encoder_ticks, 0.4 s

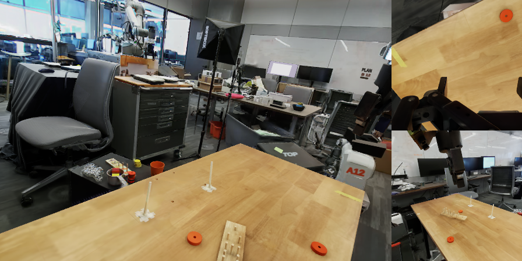R joints -10 -31 3 -156 -7 132 19, 382 -74 307, 10 -13 -99, 39 92 -8, 84. Camera 355 609 419, 62 -72 -31, -72 -68 14
1929,1698,2079,269,1966,3554,2266,84

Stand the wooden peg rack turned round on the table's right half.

1947,1790,2141,293,2001,3605,2397,84
